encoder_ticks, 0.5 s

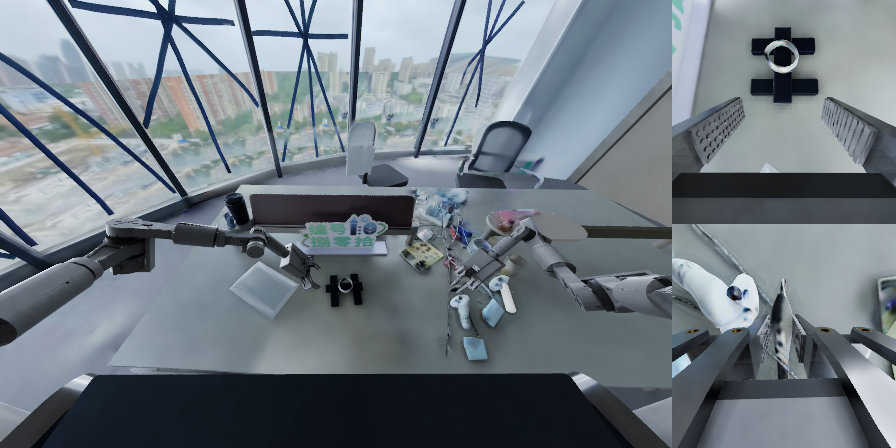R joints -74 61 106 -42 58 96 -139, 473 -538 42, -17 39 -90, 92 39 -1, 23. L joints 25 71 -7 -86 -75 37 11, 475 71 116, 4 -51 -86, -100 -6 -1, 78. Torso joints 200. Base. Camera 58 -2 811, 73 0 -68, 0 -100 0
1209,2745,3252,1569,2704,3138,464,23,2337,2860,1971,1070,1194,2472,2170,78,200,0,0,2048

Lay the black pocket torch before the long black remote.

1250,2746,3255,1657,2719,3170,420,18,2337,2860,1971,1070,1194,2472,2170,80,200,0,0,2048
